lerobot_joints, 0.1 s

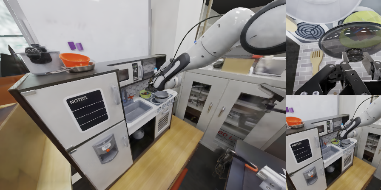R joints -8 45 -3 -94 11 183 -9, 830 -179 122, 69 -16 -71, 22 97 0, 31. Camera 301 383 459, 67 -57 -48, -66 -75 -4
{"j1.pos": -8.1, "j2.pos": 44.8, "j3.pos": -3.3, "j4.pos": -94.0, "j5.pos": 11.0, "j6.pos": 183.0, "j7.pos": -8.8, "grip.pos": 35}

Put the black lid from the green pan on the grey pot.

{"j1.pos": -10.7, "j2.pos": 36.9, "j3.pos": -1.5, "j4.pos": -106.2, "j5.pos": 11.6, "j6.pos": 186.1, "j7.pos": -8.7, "grip.pos": 0}
